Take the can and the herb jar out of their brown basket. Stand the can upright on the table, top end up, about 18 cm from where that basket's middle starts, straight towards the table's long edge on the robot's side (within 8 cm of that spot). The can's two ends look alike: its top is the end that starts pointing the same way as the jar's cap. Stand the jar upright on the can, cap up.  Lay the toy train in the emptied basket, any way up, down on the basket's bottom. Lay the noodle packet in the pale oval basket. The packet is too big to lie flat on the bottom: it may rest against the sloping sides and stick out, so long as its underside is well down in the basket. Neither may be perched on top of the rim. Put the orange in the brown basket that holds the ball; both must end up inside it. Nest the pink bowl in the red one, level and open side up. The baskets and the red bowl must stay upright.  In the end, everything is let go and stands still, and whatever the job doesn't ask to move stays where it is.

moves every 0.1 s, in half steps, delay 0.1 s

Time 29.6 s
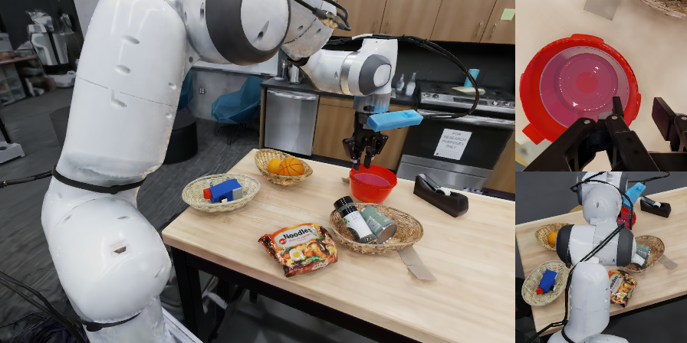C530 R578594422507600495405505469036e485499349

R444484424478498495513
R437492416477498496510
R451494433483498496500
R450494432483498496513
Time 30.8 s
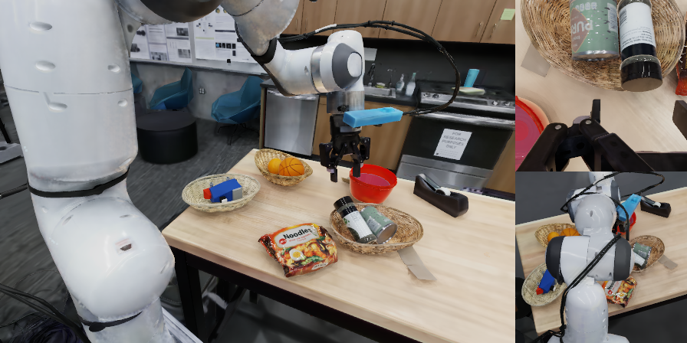C530 R559591397511596474408500462070e470488337

R492500478491500495500
R497502482491500495500
R499504486491500495500
R500508487491500495500
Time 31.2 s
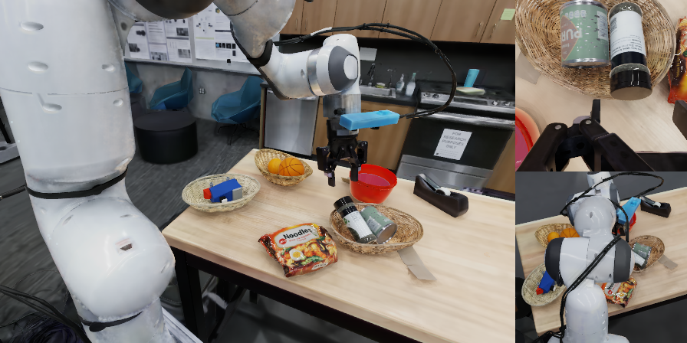C530 R558592394511595471408499461070e469487336

R502504491493500496500
R505500494494500495500
R507496498495500496500
R508494499497500495500
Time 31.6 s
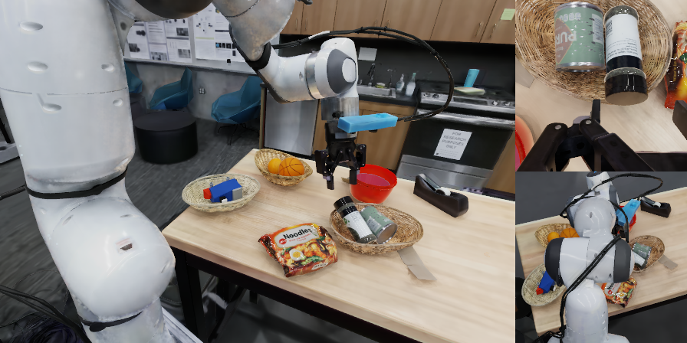C530 R557594393511595470408499461070e469487336

R507494501497500495500
R508494499497500495500
R507496501
R504498501
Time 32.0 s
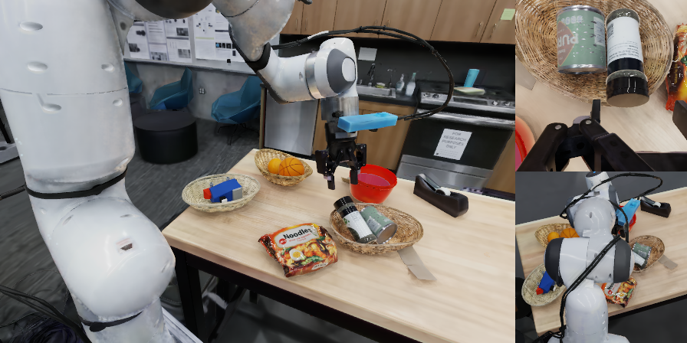C530 R557593393513594469408499461070e469487336

R503498503
hold
hold
hold
